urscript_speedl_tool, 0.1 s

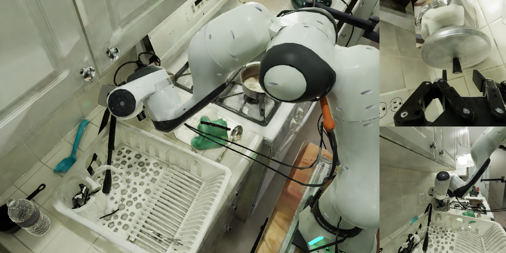R -195 809 706, -8 74 67, 50 61 -62, 47. Camera 929, 0 81 59, 100 0 0

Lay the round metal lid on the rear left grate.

speedl(in_tool([0.002, 0.002, 0.082, 0.01, -0.05, -0.03]), a=5)
rq_move(115)
